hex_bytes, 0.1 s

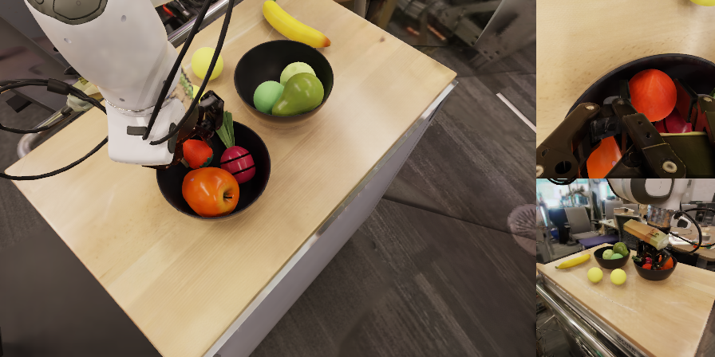R -113 509 306, 8 99 15, 76 -16 63, 43. Camera 557, 0 89 45, 100 0 0

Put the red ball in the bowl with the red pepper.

800800800800800800538
